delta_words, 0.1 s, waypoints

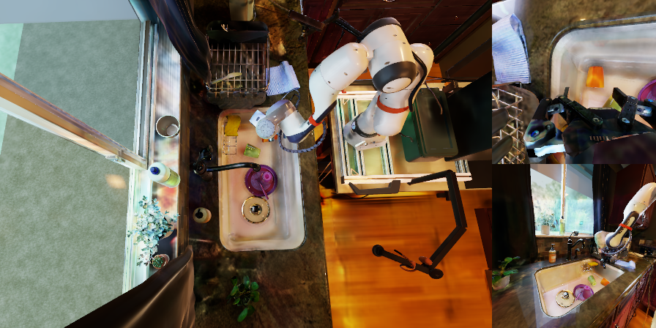R 125 1217 469, 16 92 37, 10 36 -93, 87. Camera 1233, 0 98 22, 100 0 0

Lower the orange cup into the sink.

R right 8 up 74 near 19 tipnear 1 close 1
